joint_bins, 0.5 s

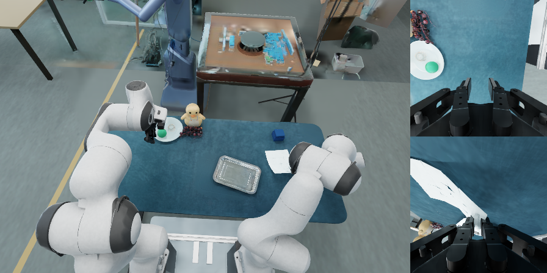R joints -26 36 -23 -109 48 97 -44, 428 -506 78, 10 75 -66, -96 -10 -26, 10. L joints -1 -19 1 -133 0 114 46, 447 251 337, -1 0 -100, -100 2 1, 30. Camera -128 0 1212, 56 0 -83, 3 -100 2

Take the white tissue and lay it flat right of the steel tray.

122 131 128 119 134 133 105 0 128 128 128 128 128 128 128 89
